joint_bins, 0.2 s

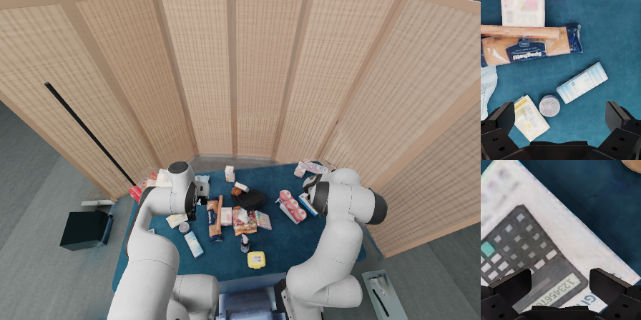R joints -10 26 -14 -131 14 155 -65, 476 -482 33, 0 0 -100, -27 -96 0, 60. L joints 0 -40 0 -153 0 112 45, 328 248 316, -3 0 -100, -100 0 3, 85. Camera -69 52 1166, 63 -3 -77, -4 -100 0

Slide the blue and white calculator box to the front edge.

130 120 123 112 135 136 141 180 128 128 128 128 128 128 128 255
